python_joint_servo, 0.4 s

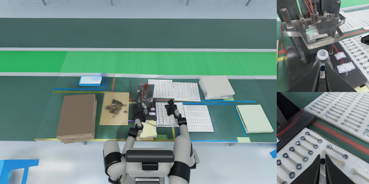R joints 13 26 3 -107 4 23 -37, 518 -198 36, 70 50 -52, 57 -82 -1, 8. L joints 33 13 -27 -138 -15 37 -2, 431 9 124, 87 -32 -38, -34 -94 0, 8. Camera -93 40 1238, 53 1 -85, 1 -100 0
right.servo_j([0.232, 0.459, 0.048, -1.876, 0.070, 0.403, -0.644])
right.gripper.move(0.008)
left.servo_j([0.583, 0.219, -0.480, -2.409, -0.259, 0.640, -0.031])
left.gripper.move(0.008)

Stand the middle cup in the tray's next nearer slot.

right.servo_j([0.205, 0.438, 0.037, -1.841, 0.057, 0.371, -0.641])
right.gripper.move(0.004)
left.servo_j([0.571, 0.201, -0.477, -2.379, -0.258, 0.612, -0.033])
left.gripper.move(0.005)
